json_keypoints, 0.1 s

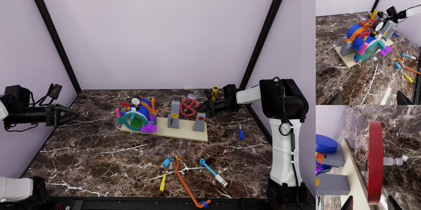R 468 -227 50, 20 89 -41, 40 -45 -79, 42. L 264 322 221, 42 -83 -37, -72 -56 42, 70. Camera -173 -25 634, 76 3 -65, 2 -100 -2
{"right": {"points": [444.8, -333.7, 99.5, 456.0, -212.8, 75.0, 481.0, -240.9, 25.8]}, "left": {"points": [212.9, 421.4, 265.7, 231.2, 297.1, 239.9, 296.3, 347.4, 202.2]}}

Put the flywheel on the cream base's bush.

{"right": {"points": [444.6, -326.4, 92.6, 457.0, -205.8, 66.7, 479.9, -234.8, 16.8]}}
